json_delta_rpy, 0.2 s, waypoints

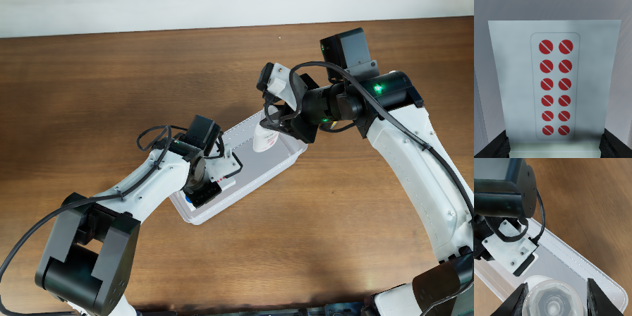R 359 -48 252, 22 67 -70, 95 -33 -1, 35. L 293 90 28, 7 -12 -99, -86 -51 0, 47. Camera 36 25 893, 36 -1 -93, -5 -100 0

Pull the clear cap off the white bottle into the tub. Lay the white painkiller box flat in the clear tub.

{"right": {"position": {"x": 2.7, "y": 0.5, "z": 2.9}, "rotation": {"roll": 0.0, "pitch": -0.5, "yaw": -0.1}, "grip": 0.32}, "left": {"position": {"x": -2.0, "y": 4.2, "z": -9.5}, "rotation": {"roll": 1.6, "pitch": 0.1, "yaw": 0.0}, "grip": 0.44}}
